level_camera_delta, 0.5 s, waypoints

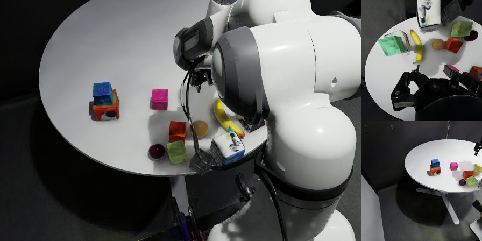R 96 872 683, -3 100 1, -96 -3 -29, 80. Camera 1025, 0 84 54, 100 0 0

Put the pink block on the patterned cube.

R331567545498538497499
